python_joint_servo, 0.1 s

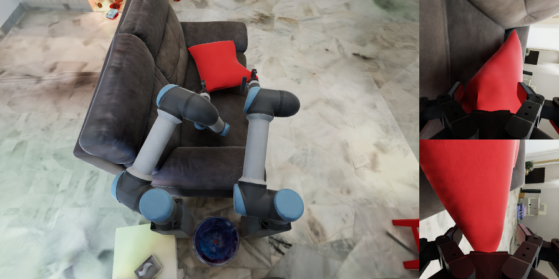R joints -189 -19 74 -212 -86 -88, 906 -242 596, 92 -7 -39, 39 -10 92, 74. L joints -208 -21 86 -220 -63 -106, 827 87 578, 93 2 -38, 37 8 92, 75. Camera -155 47 1612, 48 0 -87, 0 -100 0
right.servo_j([-3.300, -0.334, 1.293, -3.693, -1.498, -1.538])
right.gripper.move(0.074)
left.servo_j([-3.635, -0.371, 1.498, -3.836, -1.102, -1.849])
left.gripper.move(0.075)

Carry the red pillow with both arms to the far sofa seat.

right.servo_j([-3.299, -0.325, 1.294, -3.685, -1.494, -1.547])
right.gripper.move(0.085)
left.servo_j([-3.636, -0.366, 1.495, -3.828, -1.094, -1.857])
left.gripper.move(0.084)
